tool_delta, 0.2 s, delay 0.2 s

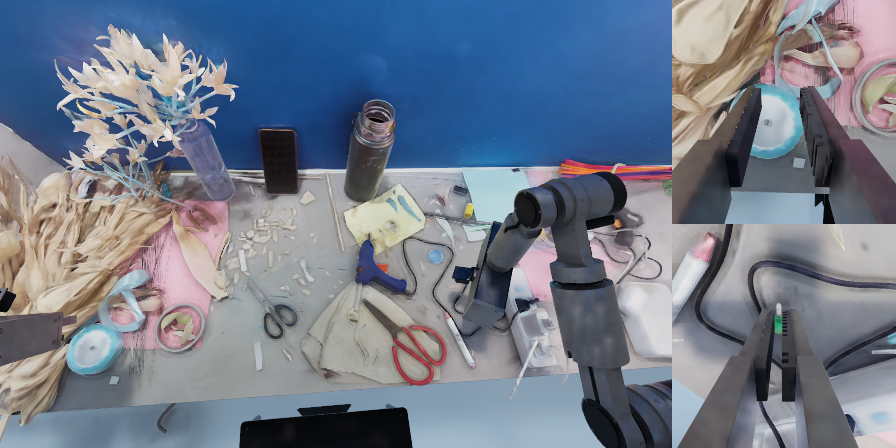R 317 587 115, 19 97 -18, 46 7 89, 5. L -394 484 59, -3 96 29, 100 1 9, 21. Camera 622, 5 90 44, 100 -6 0

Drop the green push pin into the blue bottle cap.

R522521492498507501495 L500500500500500500499
